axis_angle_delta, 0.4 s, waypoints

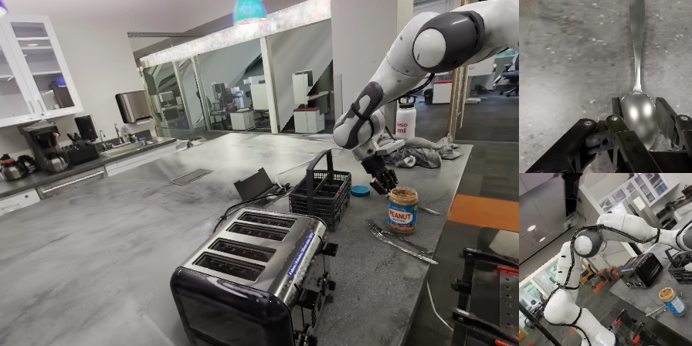R 428 -358 20, -57 11 -82, 17 99 2, 37. Camera 222 571 502, 62 -70 -35, -77 -62 -14

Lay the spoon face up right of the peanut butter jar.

position: 0.0 0.1 0.0; rotation: 0.31 0.73 -0.61 0.2; gripper: 0.5
